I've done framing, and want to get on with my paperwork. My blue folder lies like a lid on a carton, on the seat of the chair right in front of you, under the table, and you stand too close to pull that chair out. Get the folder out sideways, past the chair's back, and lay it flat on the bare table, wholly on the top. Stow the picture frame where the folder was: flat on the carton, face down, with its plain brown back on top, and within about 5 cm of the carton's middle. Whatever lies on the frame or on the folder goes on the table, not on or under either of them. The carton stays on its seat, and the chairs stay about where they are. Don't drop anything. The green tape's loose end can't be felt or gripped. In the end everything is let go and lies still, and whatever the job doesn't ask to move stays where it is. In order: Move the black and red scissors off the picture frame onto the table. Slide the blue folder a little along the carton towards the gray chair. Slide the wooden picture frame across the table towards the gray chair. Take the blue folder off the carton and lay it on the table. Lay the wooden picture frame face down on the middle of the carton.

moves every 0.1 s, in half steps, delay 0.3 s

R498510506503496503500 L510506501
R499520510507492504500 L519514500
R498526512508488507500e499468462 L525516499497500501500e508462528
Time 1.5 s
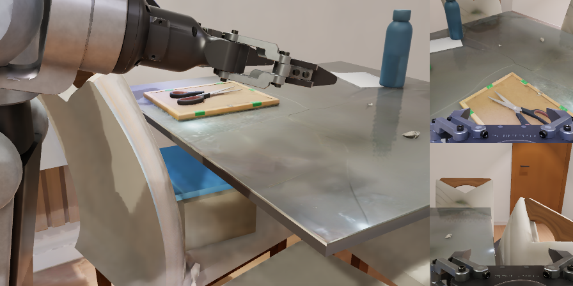C521 R526524360589523539540500408103e373535327 L461526544580556478476496403104e324496521

R500522508506492506500e497460455 L519512500e502448526
R498526506505494506494 L515518500
R495526511506490506494 L518518502
R496528511506490508495e506470466 L523518499e514468529
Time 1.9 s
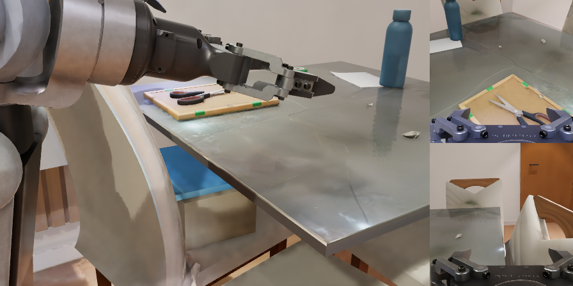C521 R526528363586524545545505411103e373532323 L465528543580556477476495403104e325493524

R497526510506490508500e506464460 L525516501497500501500e515460532
R495530511508490509500 L521522500
R498524508506492506500 L518516502
R497522510506492506500e508476473 L521514500499500502493e516476524
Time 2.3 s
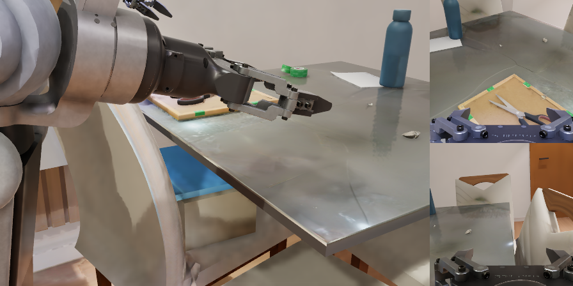C521 R525532366582525552551511415098e374527317 L470532543579556477476495403104e327487529

R496518513506492506500e512470468 L525514501500500500493e519470527
R493528510505492510500 L523520499499500502494
R494526513506492508500 L521522500
R494524513506492508500 L523518499
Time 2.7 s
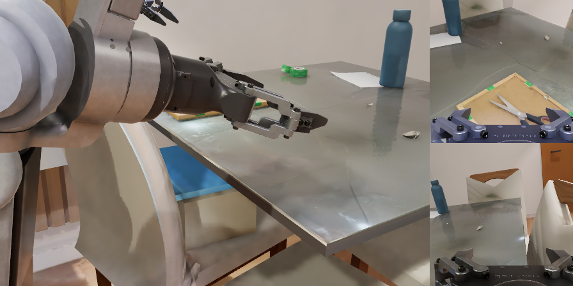C521 R524536368577526558555518419098e376523313 L474534543579557477476494403099e331484534

R496520513506492508500e516478476 L523516501497498501500e521482525
R496522513508490509493e519474472 L523516499e523478526
R491526514506492508493 L521520500
R492528512506492508494 L523520499499498504500
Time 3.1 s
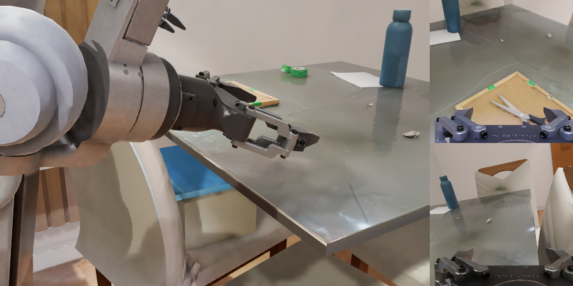C521 R523540371572527564559525423098e378520309 L479538543579557477477492403097e335481538

R491522516508492509500 L523520499
R494522513508492509500e519482479 L524518497
R493522517506492508500e522480477 L523518499499498502500
R491526516505492510500 L524516497499496502494e526486523
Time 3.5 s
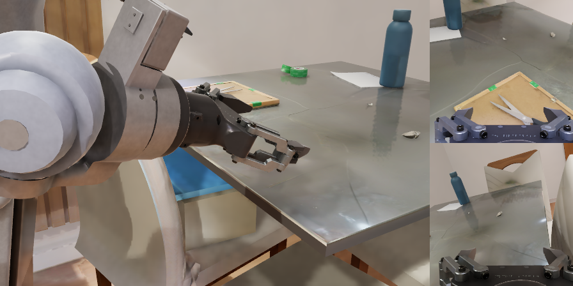C521 R521545374567528569561532428091e381517306 L483542543578559477478492403097e340479543

R488524517507494511500 L522518496499496502494e527484521
R491522516507494511500 L521520494499498504495
R490522518507492511500 L523520494
R491524516506492508500e522486484 L522520496499498504500
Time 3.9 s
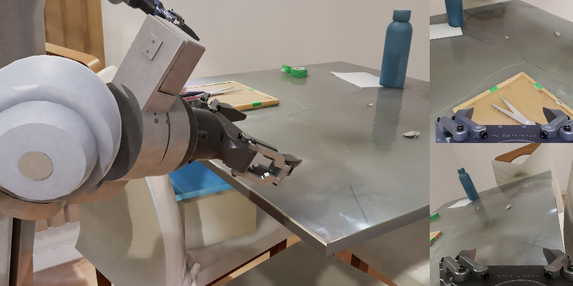C521 R519550378561529574562539433091e385515303 L488546542578560479480491402093e344478547

R491524516506494508500e522486484 L521520498499496504500
R493516510505496506500 L513512498
R493516510505496506492 L511512497499496502500
R491516514504496508492 L516514496499494502500
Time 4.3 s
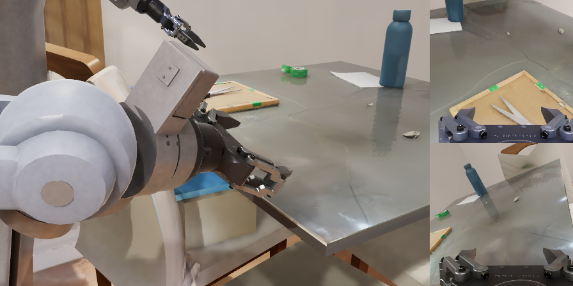C521 R517554381556529578563546438091e388515301 L492549541576561479482490402091e349477550

R489522515505496510494 L519516491501496504500
R490522518506494508500 L520514489499496504500e530490518
R490524518506494508500e522494490 L518516489499496504500
R491522516506496508500e520492489 L516520490501496504500
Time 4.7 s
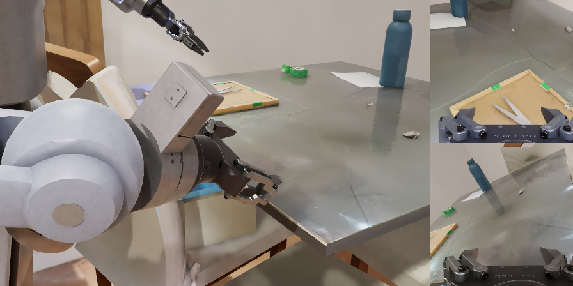C521 R515558384552529580562551441083e390514300 L495552541576563482486489402091e353477553

R490522514506496508500 L516518490499496504500
R489522515506496508494 L512514489499496504492
R491520516506496508494 L511512493501496504492
R489522515505496510500 L509510490501496504494
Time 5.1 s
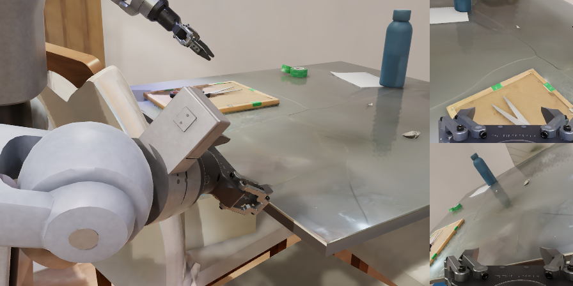C521 R512563388548528583561558445083e393514299 L499556539574565484490488401091e358476556

R489522515506496508500 L510510488498494506500
R488522517506496508500 L510512488498494506500
R490522518506498508500e516500496 L510510488501496504500
R490522518506498508500e516498496 L508510488501496504500
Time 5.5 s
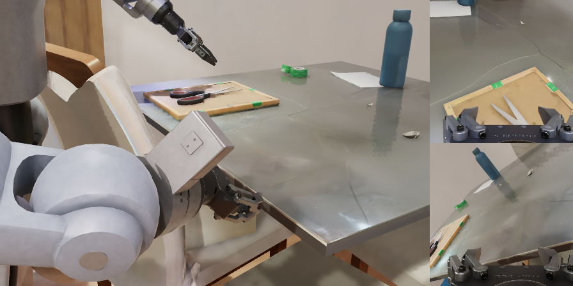C521 R510567391544528586559563449078e395515299 L501558538573567488495488401084e362476557

R490522514504496508500 L507510490499496504500
R491520514504498508495 L505508489499496504500
R493520515504498508495 L504506493499494504500
R490522518506498508500 L504506489501496504500
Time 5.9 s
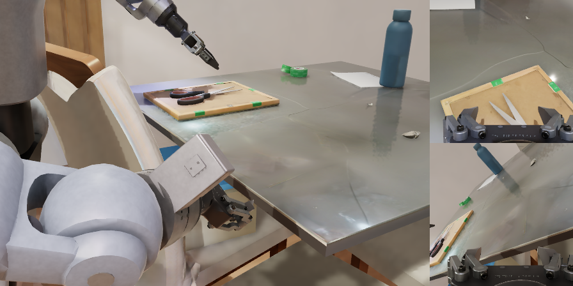C521 R508571395540527587556568453078e398516299 L502560537571570490499487401084e366476559

R493522517506498508500 L504506489501496504500
R490522518504498508500e512508502 L502506488499496504500
R492522519504498508500e515506500 L501506490499496504500
R491522516504498508500 L503506490500494506500
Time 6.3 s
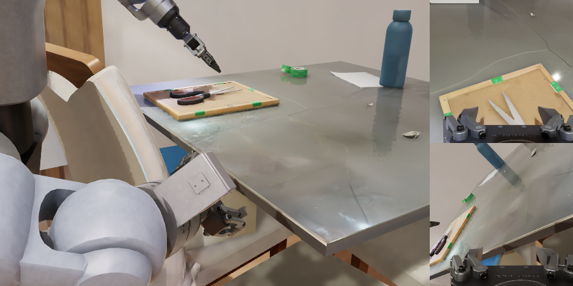C521 R506576398538526589553572456073e400519300 L503562536569572493503488401084e369476560

R493522515504500508500 L503506490500496506500
R492522519506500506495 L502502488499496504493
R494522519506498506495 L500502494499494504493
R494524519504498508500e515510505 L499502489501496504495
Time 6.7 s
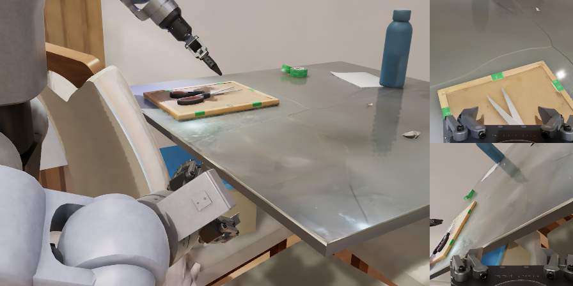C521 R504580402535526590550576459073e402521301 L503563534567574496508487401084e372475561

R497522518504500508500e516508503 L499502489501496504500
R495524517505500506500 L499502489499496504500
R497524518505500506500 L500502492499496504500
R494522519504498508500 L500502492501494504500
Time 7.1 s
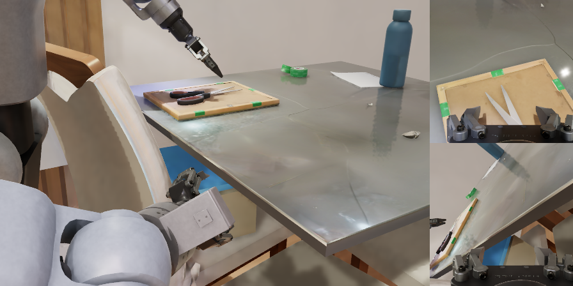C521 R502584406533524591546580462069e403524304 L503564534564577499513488402078e374475562

R494520519504498508500 L499502489501496504500
R497522518505498506494 L499500489499496502500
R494524519505498506494e517510507 L498500493501494504500
R497524518503500505500e519508506 L497500491501496504500
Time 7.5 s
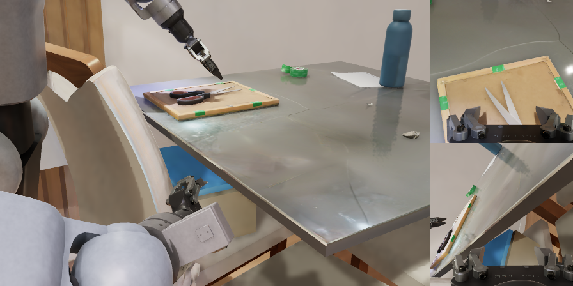C521 R501589409532523592543583465069e405527306 L503565532562579501517488402078e376475562

R497524518502500507500 L497498489499496504500
R498524518504500508500 L496500492499494504500
R496524520505498506500 L499498491501496503500
R497524518505498506500 L499498491501496503500
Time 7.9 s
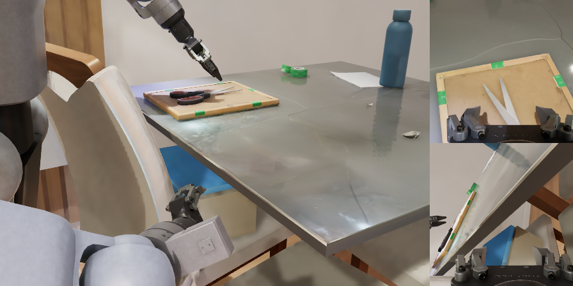C521 R500593413530522593540586467063e407530308 L501566532559581503522488403078e379475563

R497524516504498508500 L499498491499496504500
R497524518502498507495e521508507 L499498491499496504494
R498526518502498507495e524508505 L498498493501494504494
R499526516502498507500 L497498491501494504500
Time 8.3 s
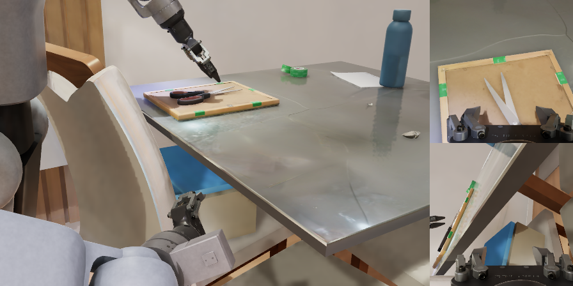C521 R499598417528520594536588470063e409533311 L501566530556582506526489404078e381475563

R500524515502498507500 L497496491499496502500
R497524518503498509500 L496496492499496502500
R498526518503498509500 L496498492501494504500
R498526518504498508500e526510512 L497498491501494504500
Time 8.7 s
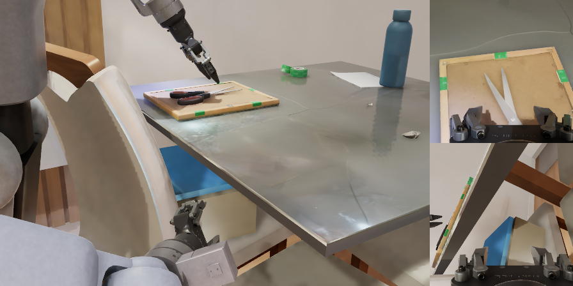C521 R498603421526520595532591472059e413536313 L499567529553584508531490405073e383474564

R499524516502498507500e527506506 L497496491499496502500
R500524515500496508495 L494496492499494504500
R502522513500494513495 L494498492501492504500
R504520516500496513500 L497496491501494504500
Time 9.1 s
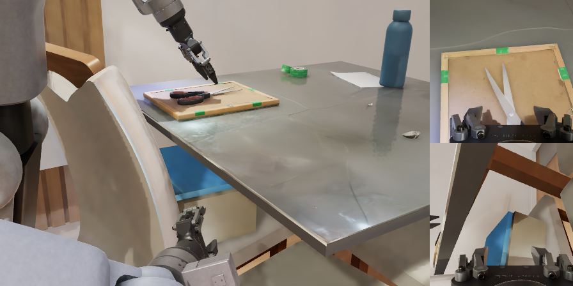C521 R497607424523519595527593474059e416539316 L498567528550586510534491406073e385474564

R504518514501496511500 L493498489501496504500
R502516513500496508500e535498502 L496496492501496504500
R503514511500496508500e538494499 L495498490499496504500
R502516507498496506500 L498496493499496502500
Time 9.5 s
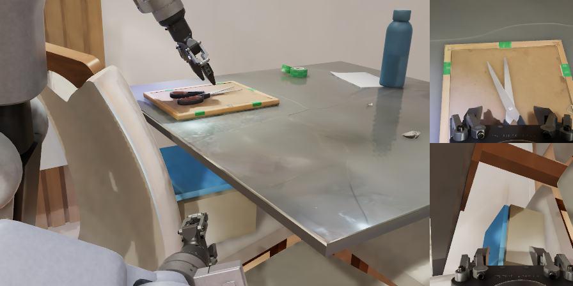C521 R497612427518521596521595475055e421540318 L496567528546588513539493408073e388474564

R503514505500498506500 L497498495499496502500
R501508509500496508500 L498496493501496503495
R501508509499496510500e536490499 L496496492501494503495
R506506508500496508500e541486496 L495496490499494504500
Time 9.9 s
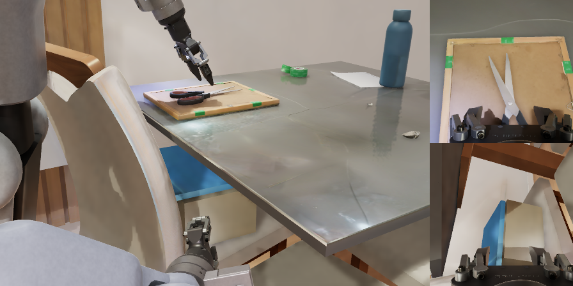C521 R497614429515522596517596475055e427540319 L495567526543589514543494410073e390474564

R503512503498494508500 L494498492499496504500
R505508504497496510500 L495496494501496503500
R505506506500498508500 L495498494501496503500
R503506509500496508500e535488501 L496496492499496504500
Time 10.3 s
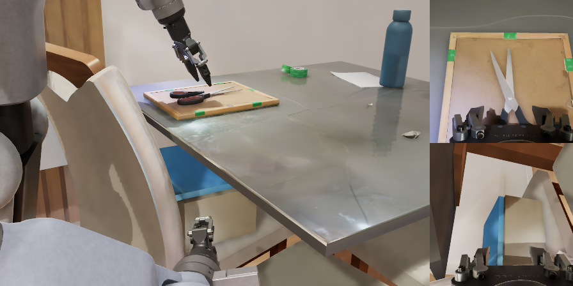C521 R497616430510524597511596475055e432539319 L494567525540590516547495412068e392473564

R502506507500496508500e543484497 L495496494499496504500
R506508502496496507495 L497496495501494503500
R506510502495496509495 L495498494501494503500
R505506506497496510500 L494498492501496504500
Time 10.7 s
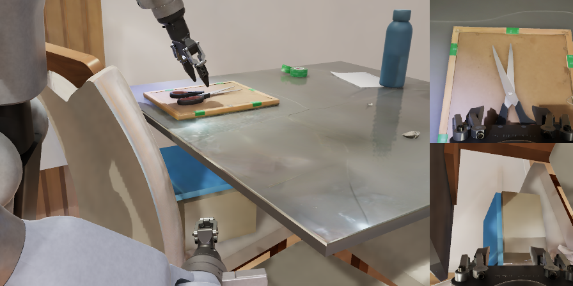C521 R498617432506524597505597475054e437538321 L492567525536592518550497414068e395473565

R505504510500496508500e542486507 L494498494501494504500
R502506507500496508500e547480502 L498496493
R503506499 L499498496e502508501
R504502495
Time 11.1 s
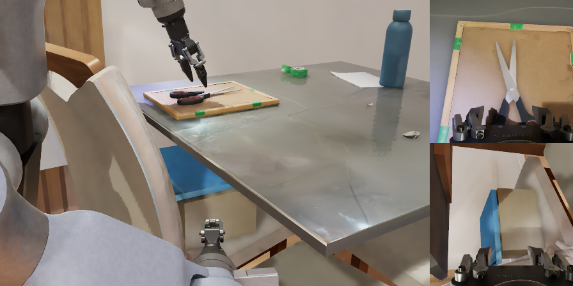C521 R498618434502526597499597474050e442537321 L491567524532593520554499416068e397473565

R501502496
hold
hold
hold
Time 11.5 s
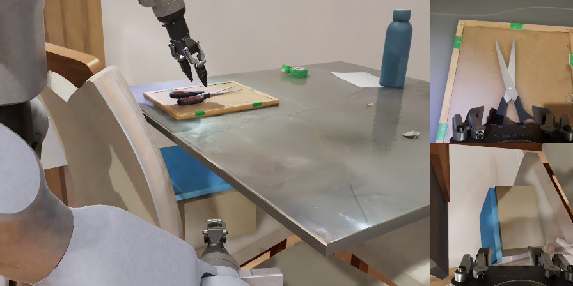C521 R498618433501526596498596474050e446535322 L491567523533592520554499416068e397474565

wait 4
L502502501
L506504500
L508506500
L511508499
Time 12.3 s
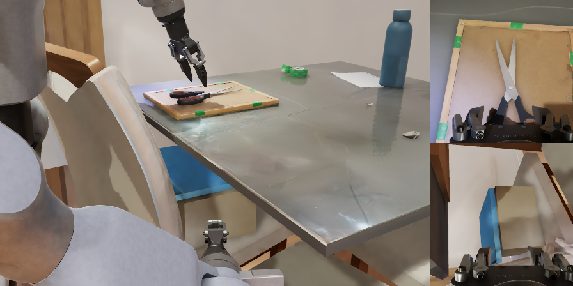C521 R498618433501527596498596473050e446535322 L491567523533592520554499416068e398474565

L509508499
L509508499
L508508500
L508508500
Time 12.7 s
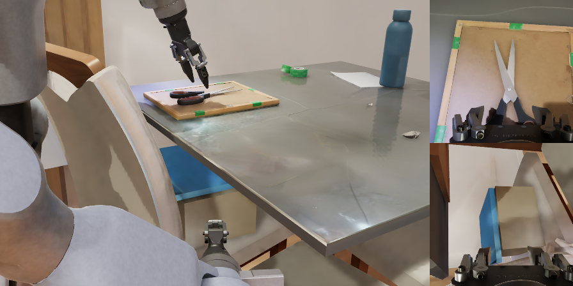C521 R498618433501527596498596473050e446535322 L492568523533592520554499416068e399474565

L506510500
L506510500
L504512499
L504510499
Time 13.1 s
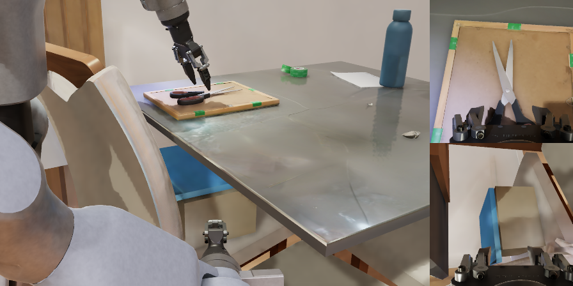C521 R498618433501527596498596473050e446535322 L493569523533592520554499416068e401474564

L502512501
L502512501
L500512500
L503510499
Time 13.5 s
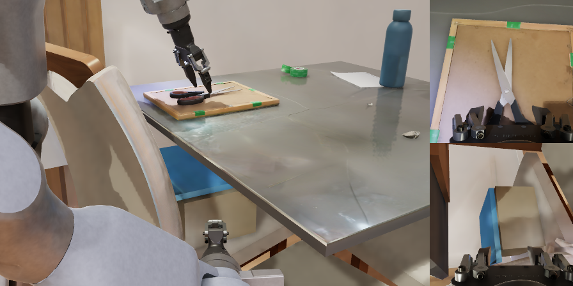C521 R498618433501527596498596473050e446535322 L494571523533592520554499416068e402474564

L502510501
L502512501
L502510501
L503510499
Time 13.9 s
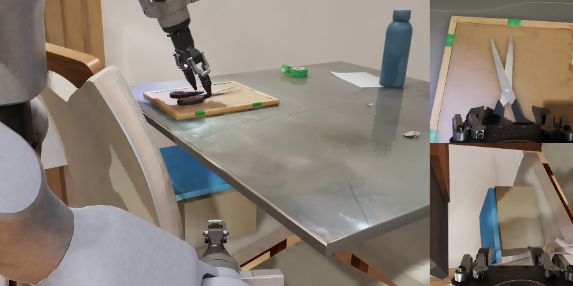C521 R498618433501527596498596473050e446535322 L493573523533592520554499416068e402474564

L503510499
L502510501
L502510501
L502512501
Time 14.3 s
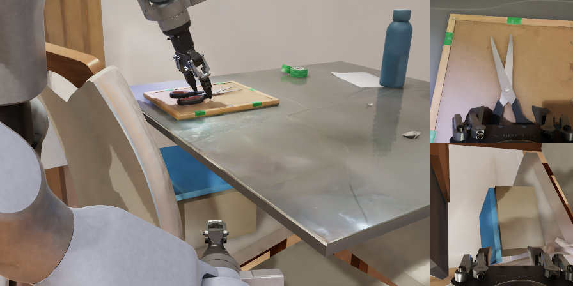C521 R498618433501527596498596473050e446535322 L493575523533592520554499416068e403475564

L500500500
L500500500500500500500
L500500500
hold
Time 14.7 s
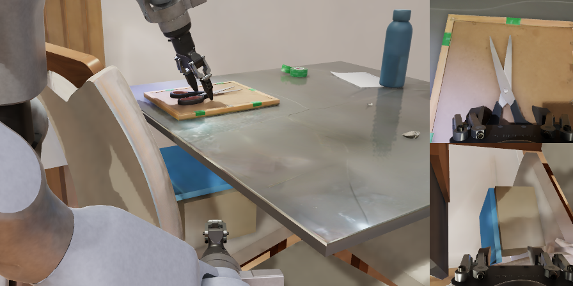C521 R498618433501527596498596473050e446535322 L494575523534592520554499416068e403475564

hold
hold
R497504510499500497509 L501498498
R495508522499500497509 L500496500
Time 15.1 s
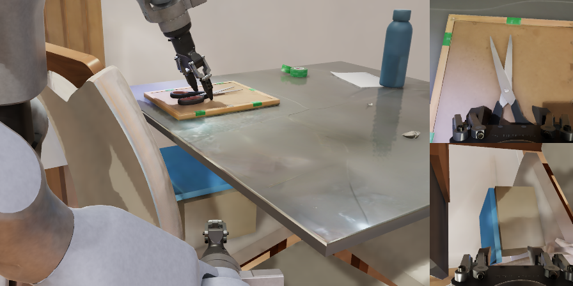C521 R498618433501527596498596473050e446535322 L494575523533592520554499416068e403475564

R492510531499500497507 L500496500499498502500
R489510534499500496500e518498510 L502496501
R489512530e520494508 L504494501
R491510529499498497517 L504494501500500500460
R495510530499500497517 L504496501498500499460
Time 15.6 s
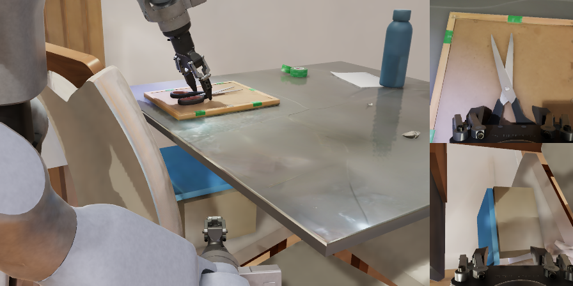C521 R498620437503527596500596473058e447536323 L494575523532593520554499416068e403475564

R494510532499500497512 L504498501500500500460
R492510531e515502513 L501498503500500500460
R492512531499500497500e519500514 L501498503500500500472
R495514530 L502498501500500500473
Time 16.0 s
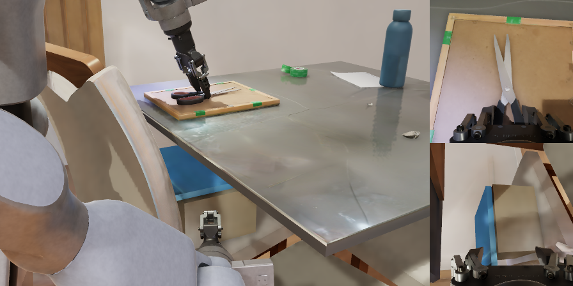C521 R497622443502529596502596471074e449536326 L494574523532593519554498416028e403474564

R495510530497500497500 L504498501500500500473
R495510530 L502498501500500500473
R494506532498500499517
R494508534498498499517
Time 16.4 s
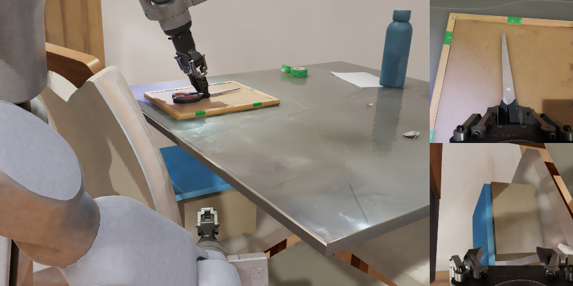C521 R496625448503530595504595470075e451537328 L494574523532593519555498416028e403474564

R494508532498498499513e517502518
R494510532e519502519
R495510530499498497500
R495510530496498499500
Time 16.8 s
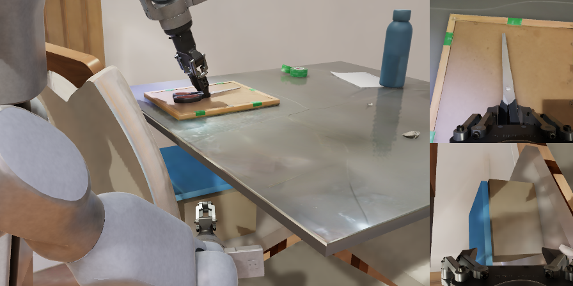C521 R495627454502531595504595469091e452539332 L494574523532593519555498416028e403474564

R497510530
R496506532
R497506522
R498508518496500499510
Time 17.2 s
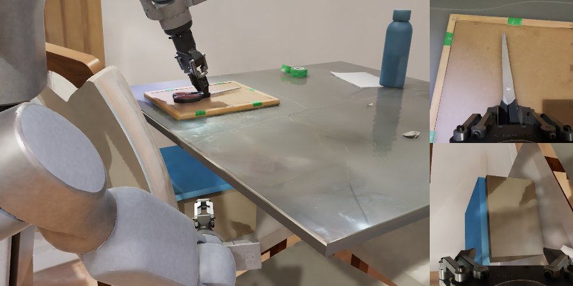C521 R494629459502533594505594467091e455540335 L494574523532593519555498416028e403474564

R499510523496498499510
R496502534498498499508e516502522
R496504534e516500522
R495508530496498499500
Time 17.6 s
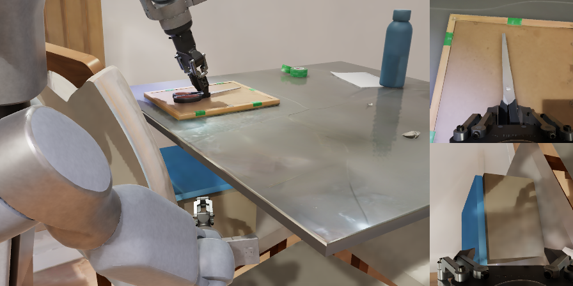C521 R494630463501535594505594465099e456541338 L494574523532593519554498416028e403474564

R494508534
R496506532497498501500
R497508530
R500504519498498499500
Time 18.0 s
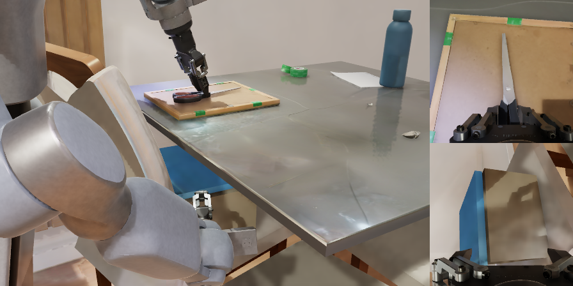C521 R492632470500537593506593463101e458542343 L494574523532593519554498416028e403474564

R498506520
R499506525496498501500
R494506534
R496502532498498499500
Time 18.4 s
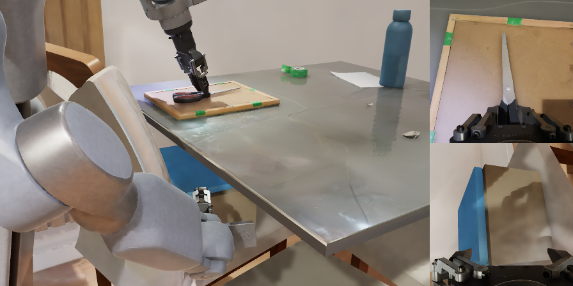C521 R492633473499538593506593463101e459543346 L494574523532593519554498416028e403474564

R497508530497498501500e515500528
R499506531497498501500e516498528
R499506529496498499500
R498504520
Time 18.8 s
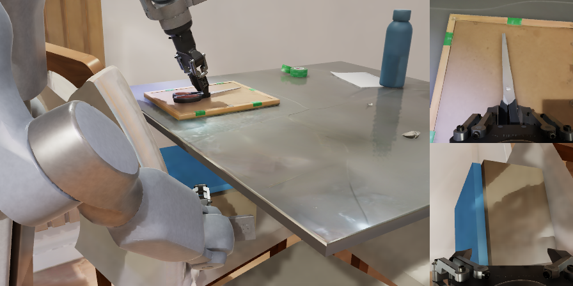C521 R491634479497539592505592461101e460543351 L494574523532593519554498416028e403474564

R498502518 L500492500
R500504521 L500484500
R499502523 L502480501
R498502520 L499482502
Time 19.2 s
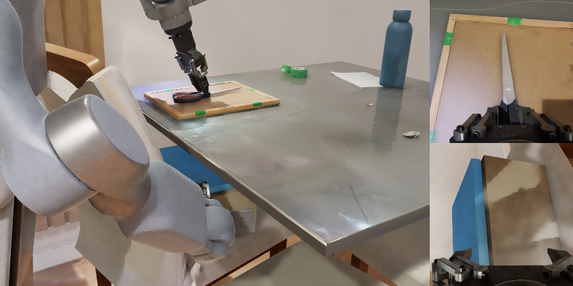C521 R491635483496541591506591459101e462543355 L494574523532593519554499416028e403474564

R500502519 L499484502
R498502518e512496516 L499486504
R500500515e512494514 L499488504
R499502510 L499490502
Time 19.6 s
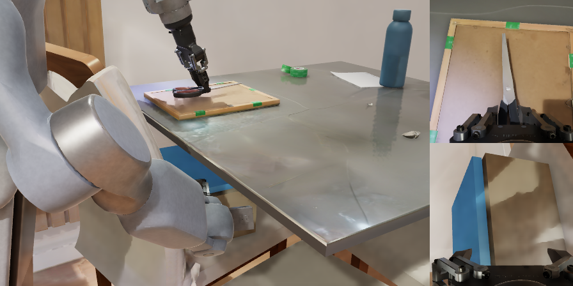C521 R490635487496541591506591459101e462544357 L494570522532593519554499416028e403474564

R500500513 L499490502
R500500515 L499490502
R500498513 L499490504
R501500511 L499490502
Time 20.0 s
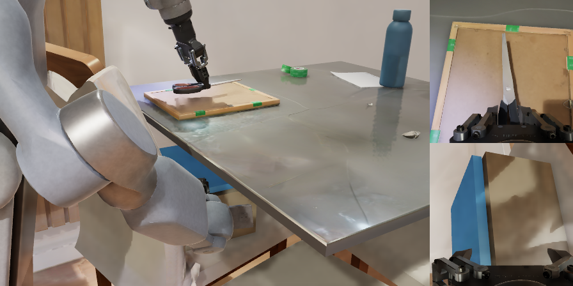C521 R490636489496541591506591459101e463544360 L494568523532593519554499416028e402474564

R501500511 L499490504
R498500512 L499490502
R498500512 L499490504
R500500513 L499490502
